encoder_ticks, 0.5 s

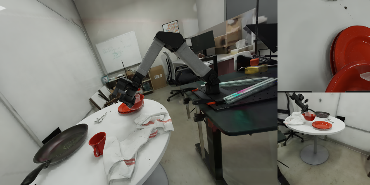R joints 5 123 81 -5 28 -3, 511 -35 107, 65 -42 -64, -21 -90 38, 5. Camera 280 567 391, 22 -93 -30, -94 -12 -30
2110,3447,2967,1996,2372,2015,5

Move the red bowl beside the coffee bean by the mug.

2094,3392,2909,1870,2550,2265,0
